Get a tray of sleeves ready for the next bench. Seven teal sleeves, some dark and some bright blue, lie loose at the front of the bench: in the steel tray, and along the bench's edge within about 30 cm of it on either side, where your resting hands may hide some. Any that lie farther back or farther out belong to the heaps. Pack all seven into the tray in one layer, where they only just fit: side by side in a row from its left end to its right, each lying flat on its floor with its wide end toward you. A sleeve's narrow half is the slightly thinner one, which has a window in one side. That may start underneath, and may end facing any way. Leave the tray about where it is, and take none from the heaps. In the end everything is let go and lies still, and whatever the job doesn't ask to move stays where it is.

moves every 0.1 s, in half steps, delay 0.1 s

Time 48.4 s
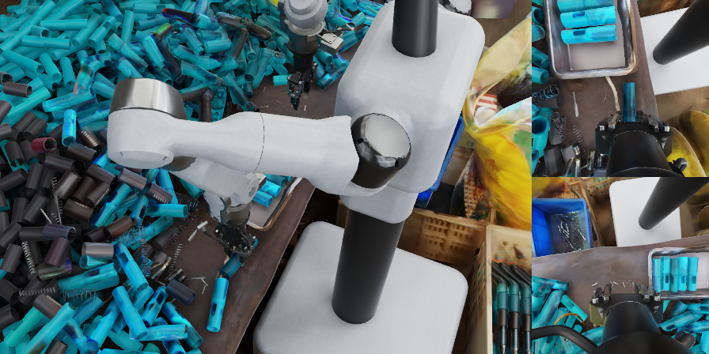C550 R521774535500600500448500415049e581650583 L482800433500600501583501444030e456647394

L500500500500500500491
L501500498500500500491
hold
hold
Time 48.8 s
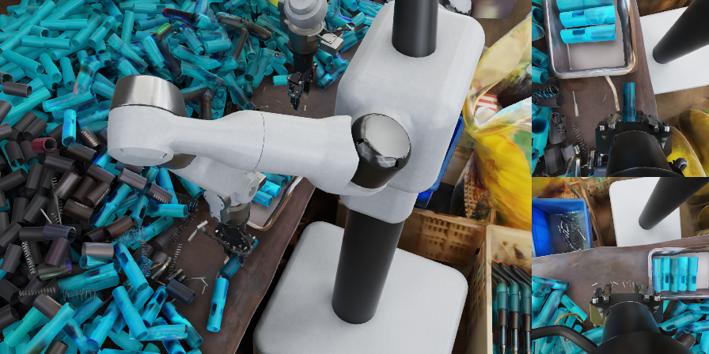C550 R521774535500600500448500415049e581650583 L482800433500600501583501444030e457646395

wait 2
L500482500
L500462500
L502440508500490500490e529430511
L503426514500482500490e536418514
L501440539499460502490
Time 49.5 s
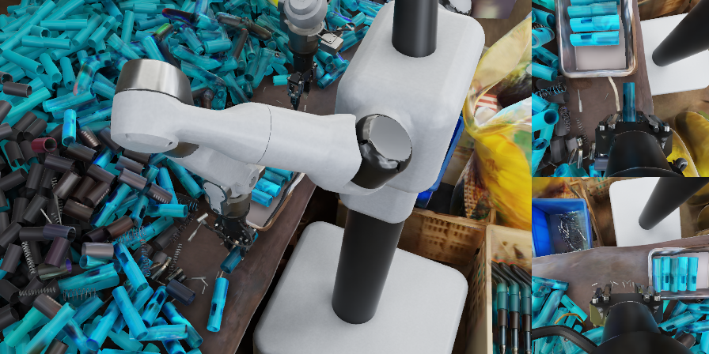C550 R521774535500600500448500415049e581650583 L483792434500600500586500449030e459640395

L506462558500434500490
L510484577504424500490
L509496579502420501490e485520550
L511502579501418498490e490504582
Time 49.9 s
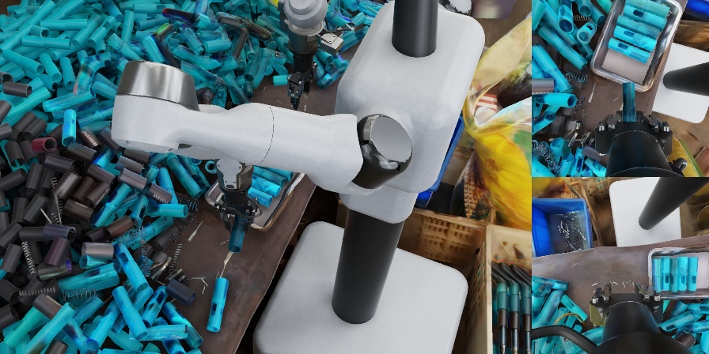C550 R521774535500600500448500415049e581650583 L484785445499600500600500495030e460638395

L505502581501418503490
L505504577501418503490
L510508577502420501490
L509510575502422501490
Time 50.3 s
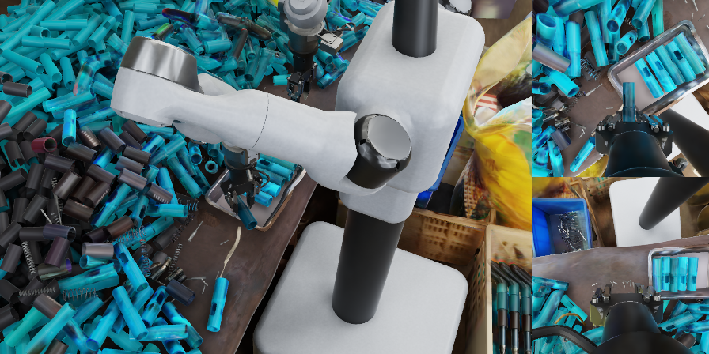C550 R521774535500600500448500415049e581650583 L486786459499600499584501554030e457644407

L509512572501426498490e452686434
L512510552502450497490e460688418
L518510535504466493490e486626448
L512504522504488498490
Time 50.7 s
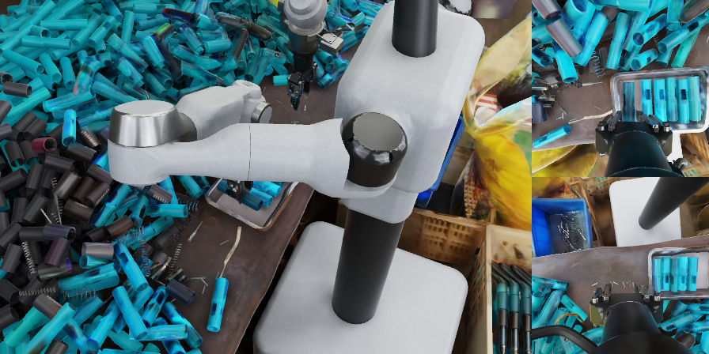C550 R521774535500600500448500415049e581650583 L486787470498600498553502585030e452666401

L504502509
hold
hold
hold
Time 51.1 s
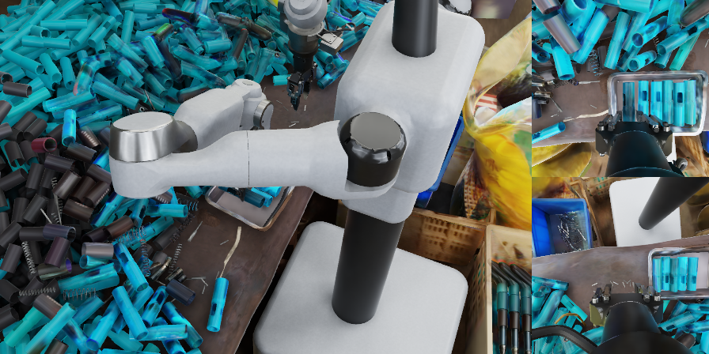C550 R521774535500600500448500415049e581650583 L487788472499600499551501586030e451671400

hold
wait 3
L503512502
L506522506499498497490
L506534502e500554496
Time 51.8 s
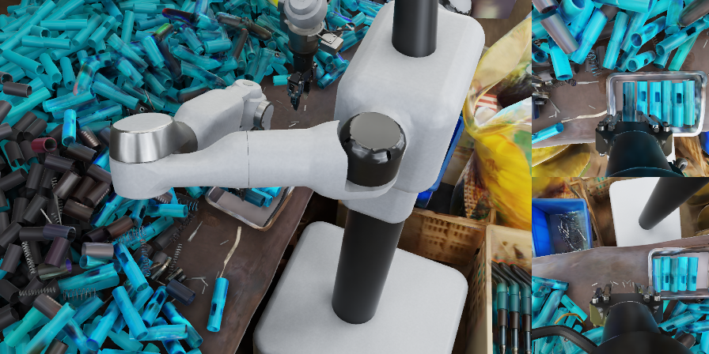C550 R521774535500600500448500415049e581650583 L487789473499600500550500586030e451673400

L503540499e501562491
L507538497
L503532499
L502524501
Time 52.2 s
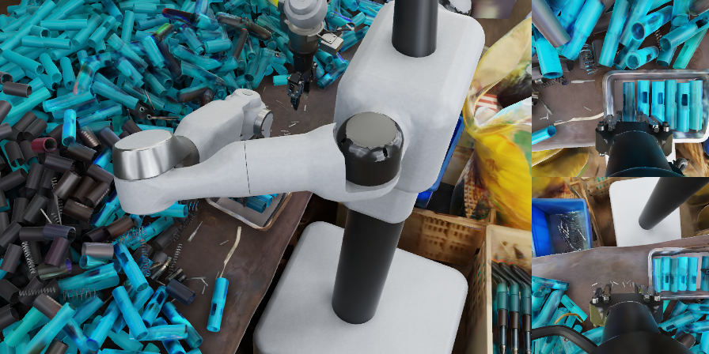C550 R521774535500600500448500415049e581650583 L488796473500600500550500587030e452681400

L504518500
L504508505
L506504509
L504502505499500502514
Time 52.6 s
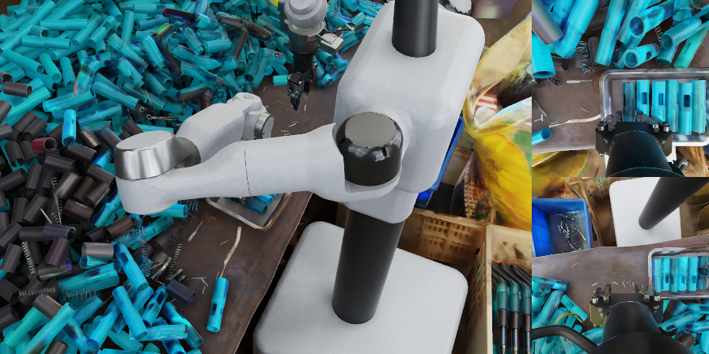C550 R521774535500600500448500415049e581650583 L488799474500600500550500587030e452683401

L501500498e502510497
Le501508491
L504500498501500498493
L504498500501500498490
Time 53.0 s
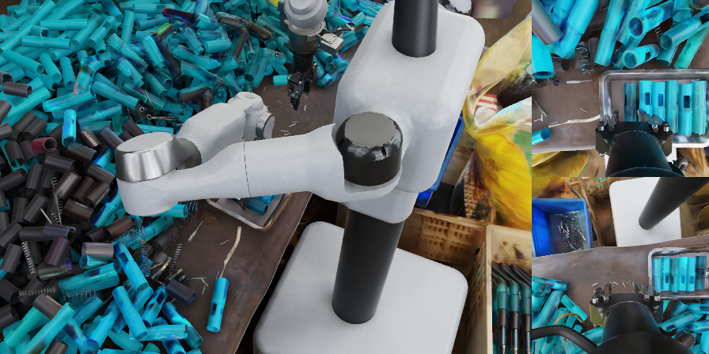C550 R521774535500600500448500415049e581650583 L488799474500600499550501587041e452684401

L503500499500500500493
hold
hold
hold
